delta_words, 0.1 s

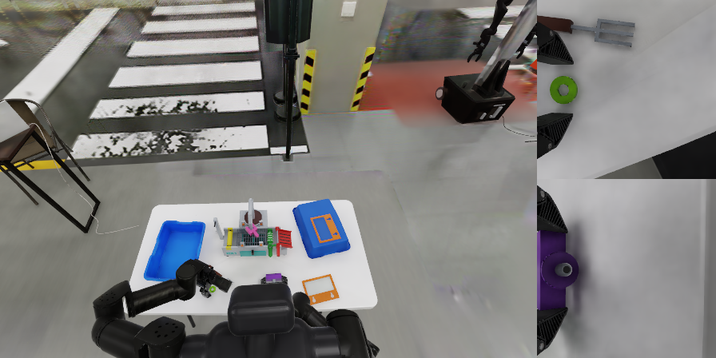R 0 1295 434, -5 76 64, -100 0 -7, 76. L -296 1294 388, 0 100 0, -42 0 -91, 53. Camera 1304, -2 77 64, 100 2 0

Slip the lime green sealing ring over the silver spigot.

R right 0 tipaway 0 close 41 L right 0 tipaway 0 close 4
